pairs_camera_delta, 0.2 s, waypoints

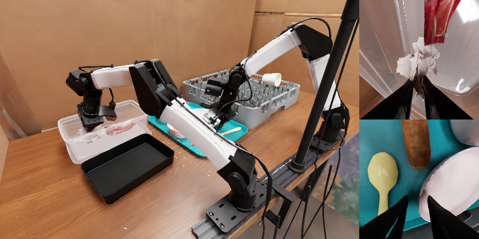R 168 24 853, -18 73 66, -67 -58 47, 35. L -363 33 751, -39 65 65, 53 73 -42, 19. Camera 475, -1 -87 -50

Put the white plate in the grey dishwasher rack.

R: position x=+1 y=-2 z=+3 rotation rx=-0.2 ry=+0.8 rz=+0.4 grip=-1 | L: position x=+2 y=+11 z=+7 rotation rx=-0.3 ry=+0.6 rz=-1.1 grip=-19
